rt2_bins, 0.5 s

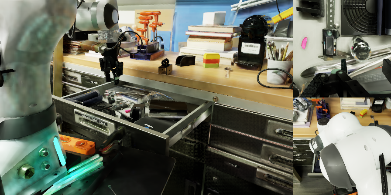R 517 117 301, 1 -1 -100, 39 92 0, 57. Camera -294 -398 584, 86 37 -35, 40 -92 0

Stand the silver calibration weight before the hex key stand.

0 128 128 128 128 128 128 91
